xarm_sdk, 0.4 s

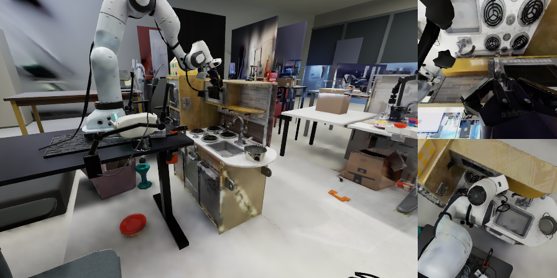R 701 38 359, 51 0 -86, 0 100 0, 18. Camera -20 -1099 480, 45 82 -34, 88 -48 0
arm.set_servo_cartesian([701.2, 37.7, 358.9, -179.8, 30.3, -179.7])
arm.set_gripper_position(181)

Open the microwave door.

arm.set_servo_cartesian([663.3, 44.7, 355.5, -180.1, 27.3, -187.7])
arm.set_gripper_position(0)
